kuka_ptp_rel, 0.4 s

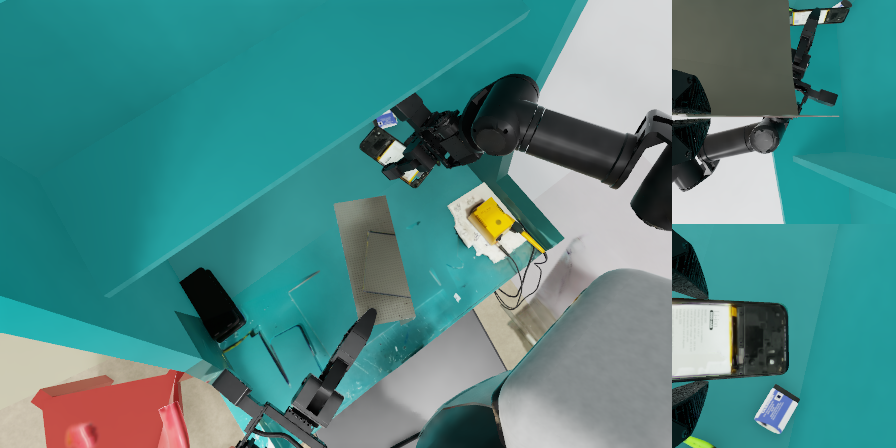R joints -50 -34 63 -77 -72 53 -18, 538 -162 92, 38 18 -91, 43 -90 1, 72. L joints 41 12 28 -134 119 70 7, 236 79 373, 51 -86 -7, -2 -10 99, 2. Camera 209 151 1083, 24 -12 -96, -43 -90 0

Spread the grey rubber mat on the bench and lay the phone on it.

R: GRIP(52.1)
L: PTP_REL {A1 4.85, A2 -6.12, A3 -6.51, A4 -0.80, A5 -21.72, A6 -6.19, A7 -15.82}
L: GRIP(0.0)
